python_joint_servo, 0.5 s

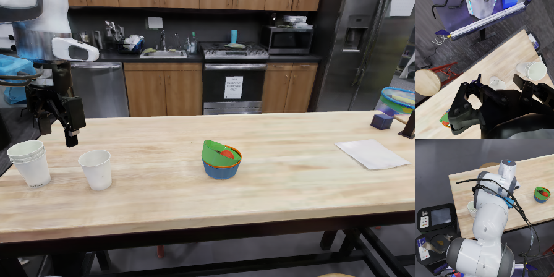R joints -16 -29 -2 -142 1 107 5, 347 -104 195, -13 7 -99, 41 91 1, 88. Camera -65 -459 459, 87 8 -49, 11 -99 2
arm.servo_j([-0.272, -0.501, -0.036, -2.480, 0.016, 1.867, 0.092])
arm.gripper.move(0.088)

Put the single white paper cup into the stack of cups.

arm.servo_j([-0.587, 0.089, -0.132, -2.146, 0.618, 1.530, 0.428])
